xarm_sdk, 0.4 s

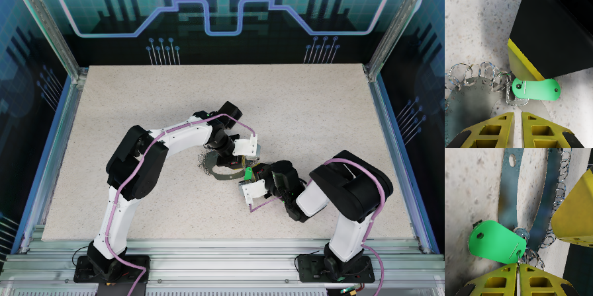R 305 -103 19, 71 47 -52, 46 26 85, 3. L 317 -55 41, -9 -49 -86, -99 13 2, 7. Camera -159 -2 953, 50 1 -86, 0 -100 -1
right.set_servo_cartesian([304.8, -102.6, 19.2, 121.6, -1.9, 122.5])
right.set_gripper_position(28)
left.set_servo_cartesian([316.5, -55.4, 40.5, 178.5, -30.1, -97.0])
left.set_gripper_position(64)

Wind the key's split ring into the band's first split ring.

right.set_servo_cartesian([305.4, -104.4, 17.4, 121.8, -1.9, 122.1])
right.set_gripper_position(0)
left.set_gripper_position(66)
